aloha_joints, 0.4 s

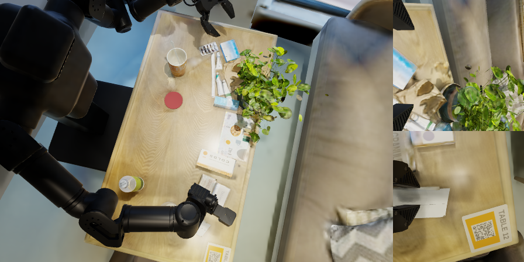R joints -62 -33 54 -50 -121 59 -82, 540 -365 41, 3 -36 -93, -30 -89 34, 28. L joints -1 25 35 -113 -11 51 -69, 487 451 157, 77 -30 -56, -38 -93 -2, 108. Camera 503 -229 1075, -5 21 -98, 97 23 0
[-0.025, 0.441, 0.611, -1.975, -0.197, 0.882, -1.205, 1.00, -1.078, -0.575, 0.946, -0.878, -2.112, 1.032, -1.423, 0.26]

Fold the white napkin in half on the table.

[-0.025, 0.441, 0.611, -1.975, -0.197, 0.882, -1.205, 1.00, -1.078, -0.609, 0.920, -0.921, -2.173, 1.047, -1.459, 0.35]
